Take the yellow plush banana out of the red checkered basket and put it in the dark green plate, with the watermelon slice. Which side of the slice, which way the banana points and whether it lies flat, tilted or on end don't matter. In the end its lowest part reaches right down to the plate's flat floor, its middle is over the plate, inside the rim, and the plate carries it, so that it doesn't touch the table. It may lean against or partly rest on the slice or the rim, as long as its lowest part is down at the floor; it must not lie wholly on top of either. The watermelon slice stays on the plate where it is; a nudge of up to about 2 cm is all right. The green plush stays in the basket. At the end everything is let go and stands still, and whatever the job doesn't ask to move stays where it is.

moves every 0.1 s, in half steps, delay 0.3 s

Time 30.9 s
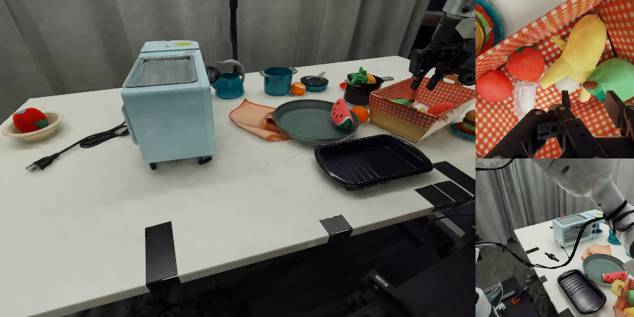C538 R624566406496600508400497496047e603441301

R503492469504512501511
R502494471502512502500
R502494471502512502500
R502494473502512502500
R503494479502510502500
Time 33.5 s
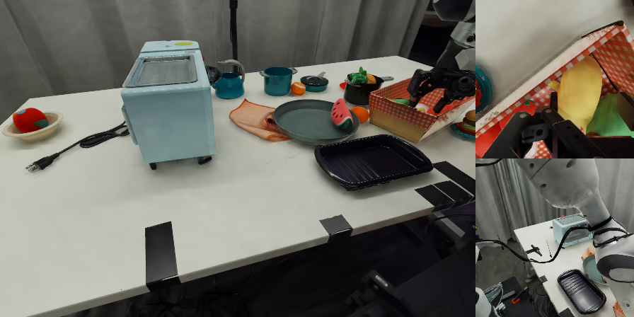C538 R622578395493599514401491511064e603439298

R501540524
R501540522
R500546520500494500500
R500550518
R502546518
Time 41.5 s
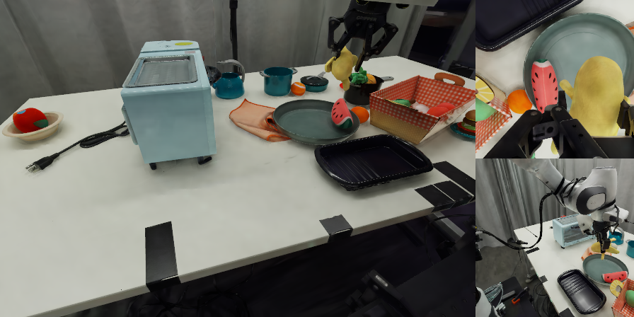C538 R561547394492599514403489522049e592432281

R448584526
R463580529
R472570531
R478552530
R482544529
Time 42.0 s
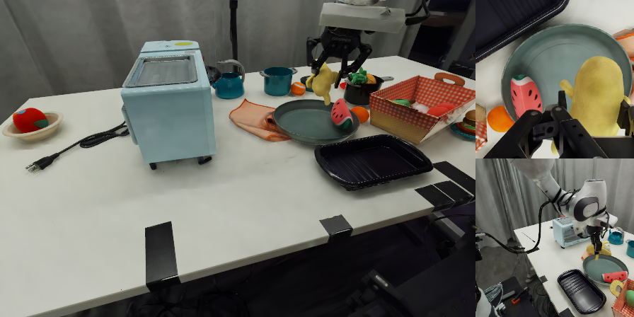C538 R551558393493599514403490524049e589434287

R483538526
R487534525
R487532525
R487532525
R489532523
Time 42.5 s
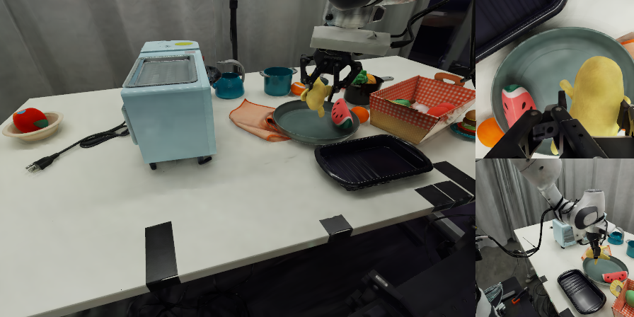C538 R550566394493599514403490524049e587437292

R489532523
R489528523
R489522523
R489516523
R489514523
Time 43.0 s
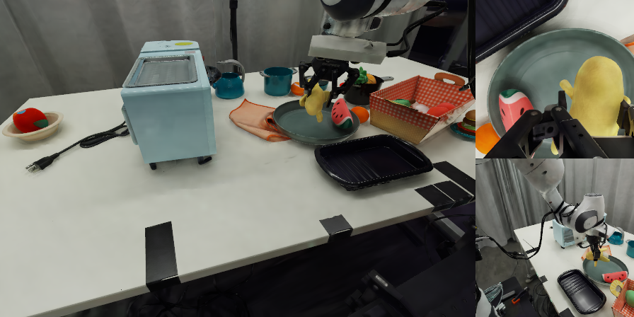C538 R550570394493599514404490524049e587438295

R489512523
R490512519
R495510513
R500506510
R503502505
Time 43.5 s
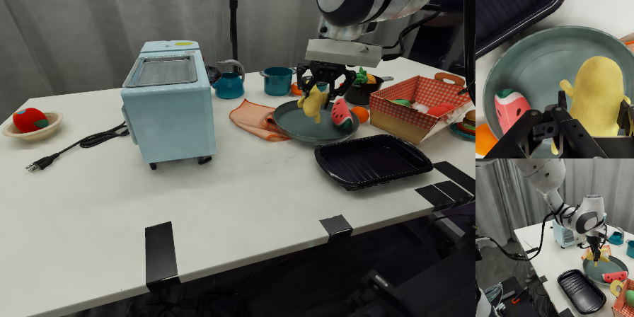C538 R548571395494599514404491525049e586439296

R504498501
R502496498
R501496496
R501496496
R501496496
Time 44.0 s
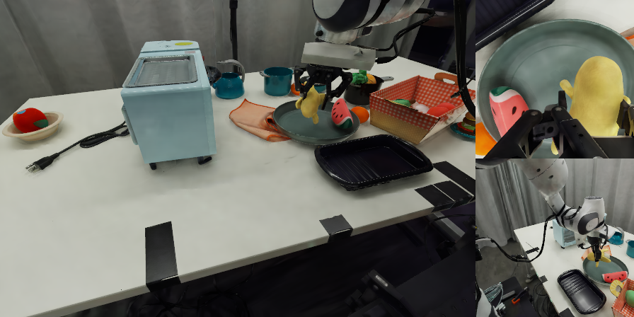C538 R548573397495599515404491525049e585441298

R501496496
R501496496
R501496496
R501496496
R504504499497500495490
R504510501493502487490
R507518505487504478490
R507526513484504473490
R505532521481504471490
R504540526481504469490
R506542527481506469490
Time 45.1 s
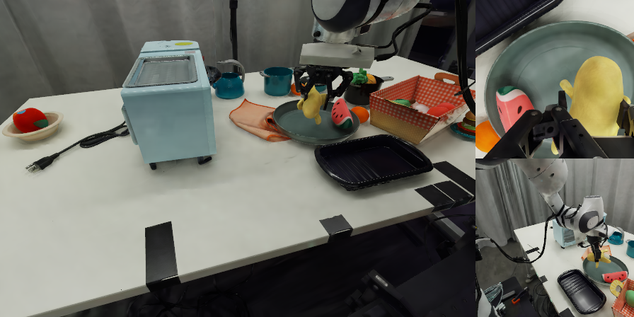C538 R549573396501599512403498526049e584441299

R504544528481506469490
R504544526484504473490
R504542526485504477490
R503544522490504484490
R502544518494502491490
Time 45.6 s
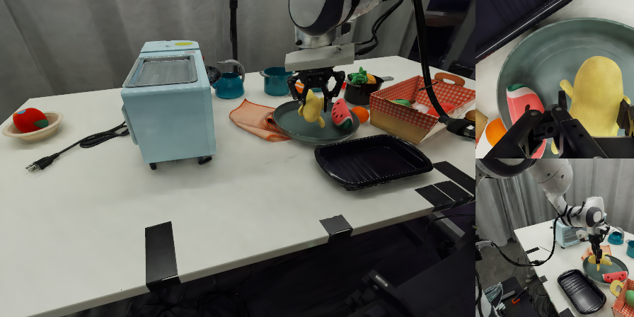C538 R551577398519598502405518527049e578447305

R501540512495502495490
R502530508495502497490
R500526508
R499526506
R499530504
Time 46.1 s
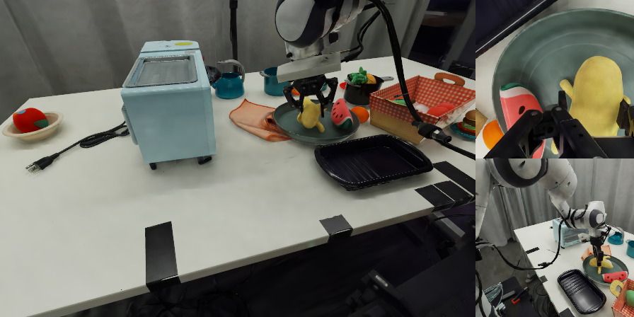C538 R551583400526597498407526527049e575453310

R499532504
R497530507
R498526509
R496520509
R496516509
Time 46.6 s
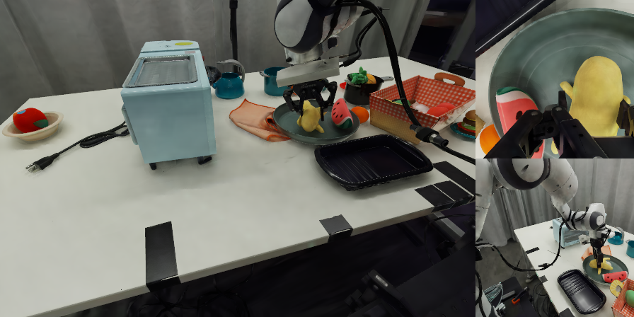C538 R551586400527596497408527527048e574454311

R496514509
R496514509
R497514507
R497512505
R498508502
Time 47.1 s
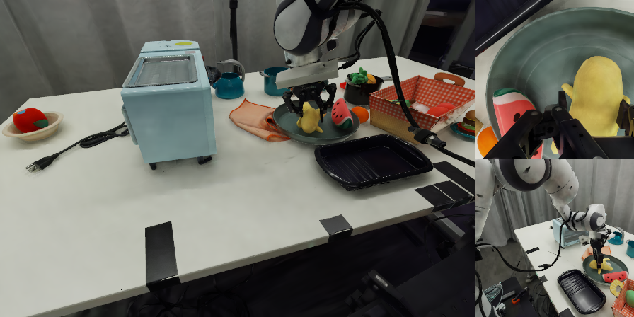C538 R551587400527596496408527527048e574455312

hold
hold
hold
hold
hold
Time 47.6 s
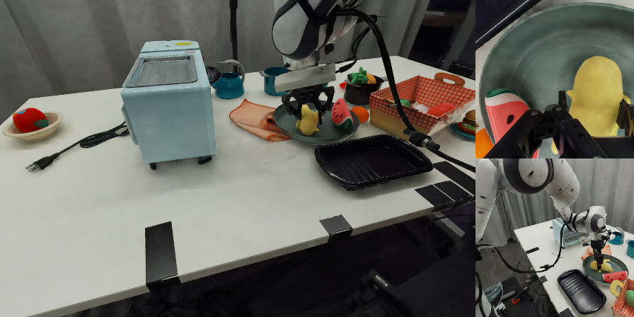C538 R551589401527596496408527527048e573457314

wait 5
R502496498500500500532
R502496498500500500532
R502496498500500500532
R502496498500500500524
R502494498500500500515
R502492498500500500505
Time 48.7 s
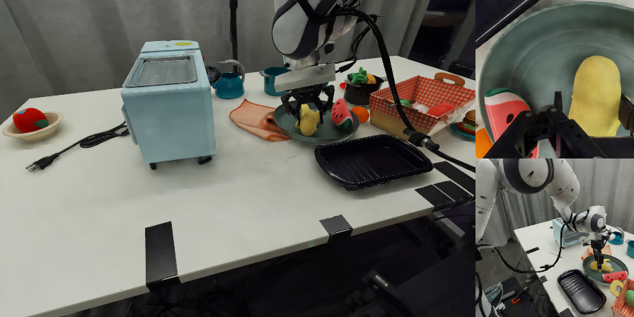C538 R551589401527596496408527527061e573457313

R496472499
R489452498
R483420498
R480394494
R484376493
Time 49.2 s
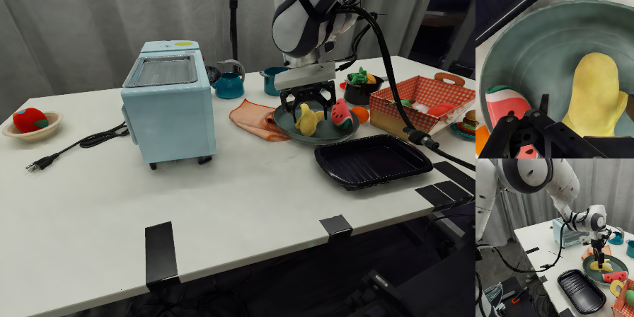C538 R550587402527596497408526528081e573456313

R488370490
R492388490494500501500
R493408487492498502500
R493446487492498502500
R491478488491498504500
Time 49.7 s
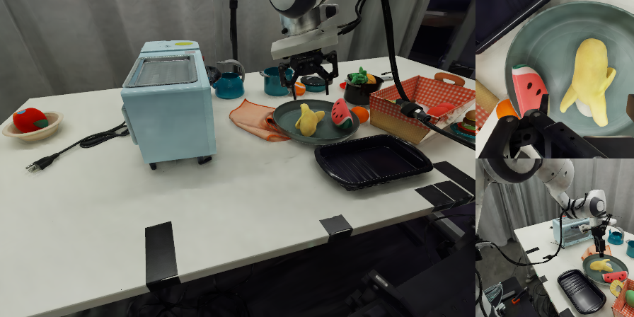C538 R548567403528596499408527529081e575450307

R490498490491498504500
R490506490491498504500
R490506490491498504500
R490506490491498504500
R490504494493498504500
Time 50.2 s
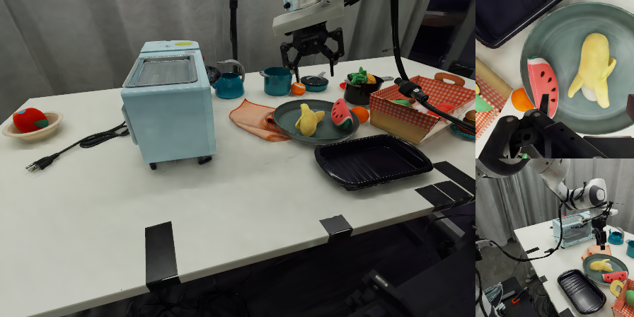C538 R549557403529596500408528529081e576446303

R494504499
R497502505
R499504506
R501504506
R501502504
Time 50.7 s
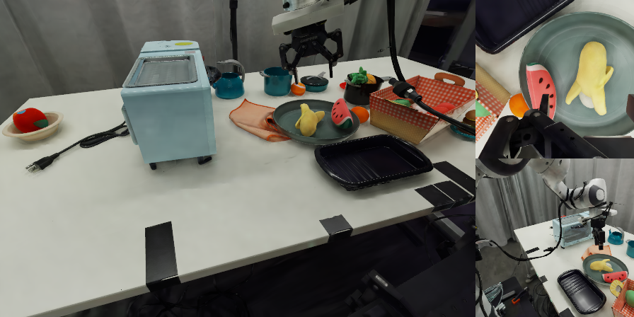C538 R548558401527596497408527527081e576446303

hold
hold
hold
hold
hold
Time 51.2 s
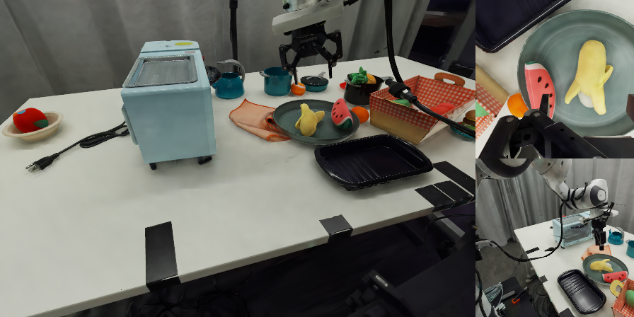C538 R548558402527596496408527527081e576447304

hold
hold
hold
hold
hold
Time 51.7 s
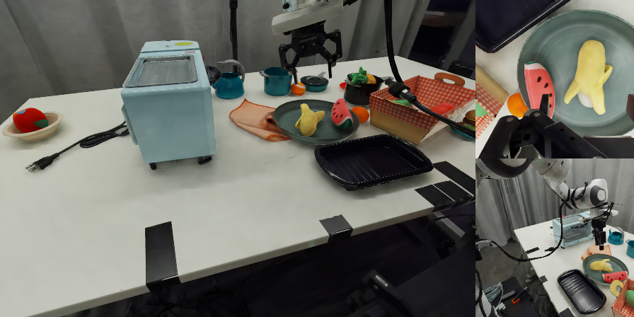C538 R547558402527596496408527527081e576447304

hold
hold
hold
hold
hold
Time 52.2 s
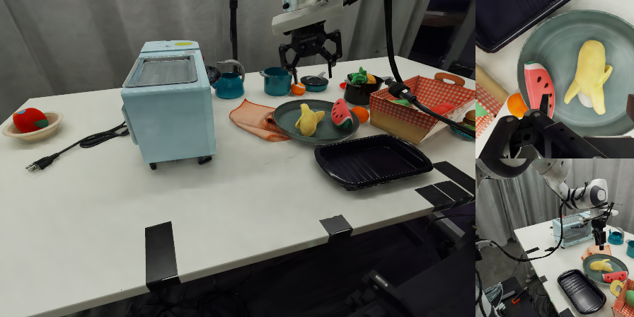C538 R547558402527596496408527527081e576447304

done
